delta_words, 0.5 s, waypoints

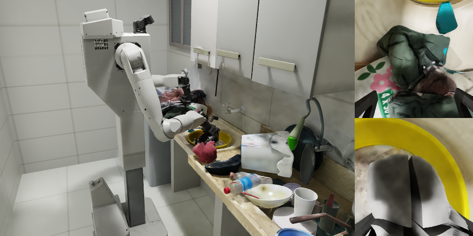R 266 782 1788, 54 77 33, 59 -6 -81, 71. L 105 647 2103, 24 97 9, -84 26 -48, 89. Base. Head 0 57. Camera 799, 0 34 94, 100 0 0

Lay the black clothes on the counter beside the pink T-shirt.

R right 11 up 47 near 49 ccw 9 tipright 9 close 41 L right 0 B500500500
